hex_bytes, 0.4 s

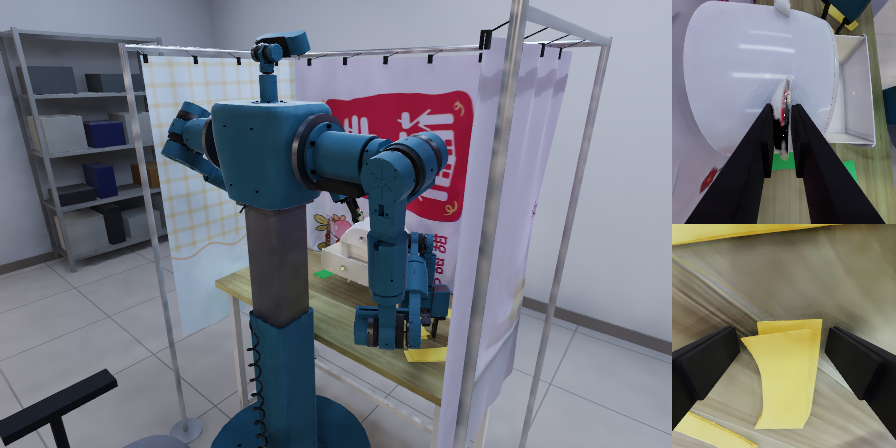R 259 737 1049, 0 100 1, -100 0 -3, 71. L 77 484 1434, 41 85 -34, -63 -1 -78, 12. Camera 750, 0 34 94, 100 0 0

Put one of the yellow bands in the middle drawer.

7FB7FF80E800800800948800800800800800800E67
